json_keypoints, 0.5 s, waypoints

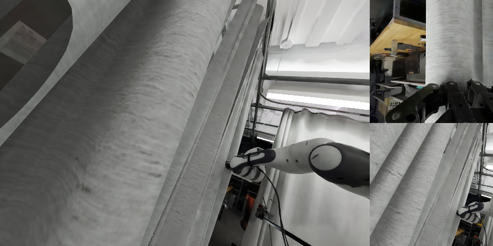R 627 -641 498, 62 -65 -45, 72 69 -1, 13. Camera 309 377 484, 66 -73 20, -73 -55 41
{"arm": {"points": [552.9, -563.8, 551.8, 614.6, -653.0, 497.8, 638.7, -629.9, 497.5]}}

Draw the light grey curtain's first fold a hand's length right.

{"arm": {"points": [568.8, -601.1, 554.7, 634.5, -685.4, 499.1, 649.1, -671.4, 498.8]}}
